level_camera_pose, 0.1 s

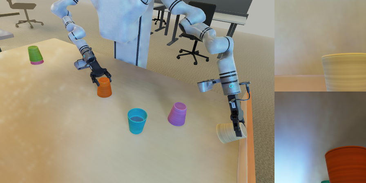R -135 438 688, 57 46 -69, 77 0 64, 63. L 415 430 405, 28 77 -57, 70 24 67, 62. Camera 513, 4 58 81, 100 -8 0
R466609422557546431577500564063 L604608351528577443570524567062

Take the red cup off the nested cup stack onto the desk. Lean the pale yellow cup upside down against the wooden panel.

R466609422557546431577500564064 L604608351528577443570524567064
